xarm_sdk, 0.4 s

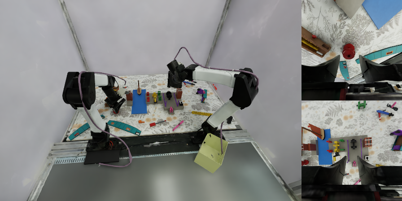R 305 -130 186, 76 1 -65, -6 -99 -9, 37. L 252 276 50, 15 -19 -97, -76 -65 1, 70. Camera -381 67 707, 73 -6 -69, -8 -100 0
right.set_servo_cartesian([304.9, -130.4, 185.6, -172.1, -48.8, -9.4])
right.set_gripper_position(361)
left.set_servo_cartesian([251.8, 275.7, 49.7, 179.3, -13.6, -49.1])
left.set_gripper_position(680)

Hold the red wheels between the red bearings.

right.set_servo_cartesian([305.6, -129.6, 184.5, -172.2, -48.8, -9.3])
right.set_gripper_position(365)
left.set_servo_cartesian([260.3, 270.8, 30.9, 179.9, -14.3, -48.5])
left.set_gripper_position(690)
